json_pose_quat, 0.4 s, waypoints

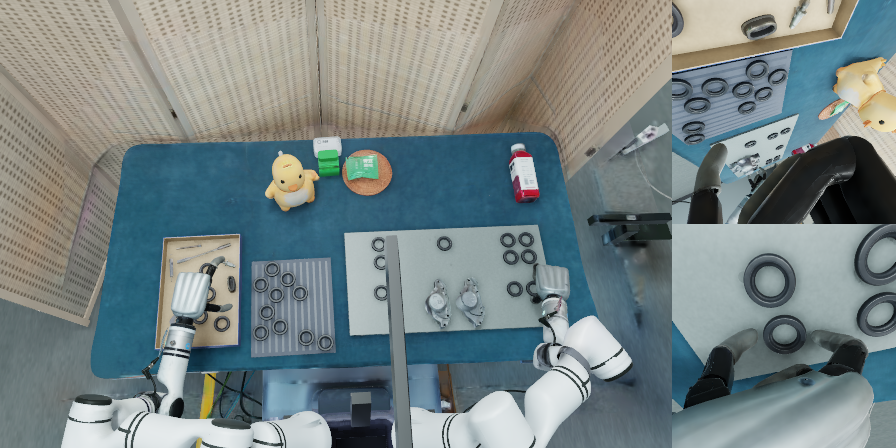R 349 -528 22, -3 -11 -99, 96 -27 0, 54, tips 24 92 123, 19 136 143, -2 80 88, -16 86 79, -35 85 78. L 360 317 178, 40 -61 -68, 90 12 42, 102, tips -9 63 143, -4 154 153, 10 74 84, 22 85 73, 39 88 65. Camera 58 49 1342, 36 -2 -93, -4 -100 0
{"right": {"position": [0.349, -0.528, 0.022], "rotation": [0.033, 0.795, 0.604, -0.044], "gripper": 0.054, "thumb": [0.024, 0.092, 0.123], "index": [0.019, 0.136, 0.143], "middle": [-0.002, 0.080, 0.088], "ring": [-0.016, 0.086, 0.079], "little": [-0.035, 0.085, 0.078]}, "left": {"position": [0.360, 0.317, 0.178], "rotation": [0.392, 0.659, 0.637, -0.075], "gripper": 0.102, "thumb": [-0.009, 0.063, 0.143], "index": [-0.004, 0.154, 0.153], "middle": [0.010, 0.074, 0.084], "ring": [0.022, 0.085, 0.073], "little": [0.039, 0.088, 0.065]}}

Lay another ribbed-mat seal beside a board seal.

{"right": {"position": [0.350, -0.526, 0.023], "rotation": [0.033, 0.795, 0.605, -0.042], "gripper": 0.060}}
